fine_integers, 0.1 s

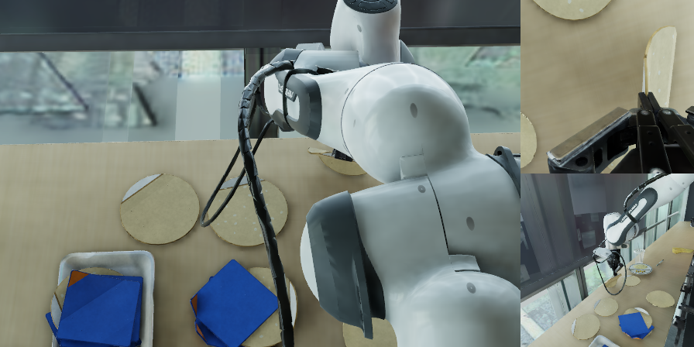R 721 49 113, 0 0 -100, 96 -26 0, 3. Camera -10 190 1211, 53 0 -85, -1 -100 0
72146,4858,11304,-24956,-19052,-38,305

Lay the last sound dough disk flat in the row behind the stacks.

71929,4972,11284,-24974,-19003,-65,302
